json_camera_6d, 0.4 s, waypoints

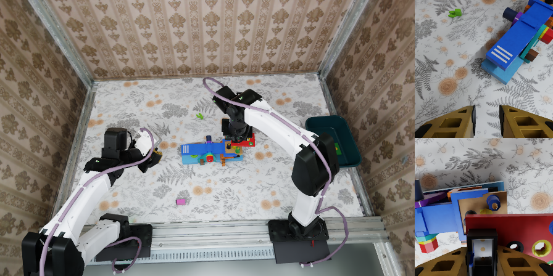R 99 -2 901, 2 36 93, 100 4 -4, 21. L -179 50 885, 56 -12 82, 69 62 -38, 21. Camera 939, -2 -49 -87
{"right": {"position": [0.099, -0.002, 0.901], "rotation": [0.049, -0.932, 0.360, 0.999, 0.038, -0.036], "gripper": 0.021}, "left": {"position": [-0.179, 0.050, 0.885], "rotation": [0.462, -0.776, -0.430, 0.689, 0.619, -0.377], "gripper": 0.021}}

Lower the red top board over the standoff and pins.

{"right": {"position": [0.054, -0.012, 0.894], "rotation": [-0.017, -0.950, 0.312, 1.000, -0.017, 0.003], "gripper": 0.005}, "left": {"position": [-0.179, 0.050, 0.885], "rotation": [0.462, -0.776, -0.430, 0.689, 0.619, -0.377], "gripper": 0.020}}
